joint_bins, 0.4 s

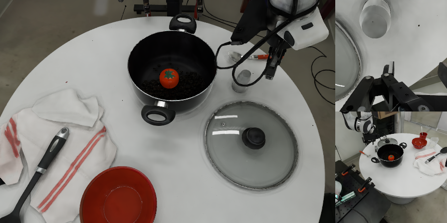R joints 0 44 22 -120 -9 166 -37, 522 263 71, 0 23 -97, -87 48 11, 66. Camera 912 -44 560, -46 1 -89, 2 100 0

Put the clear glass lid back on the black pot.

155 135 94 168 144 98 197 191
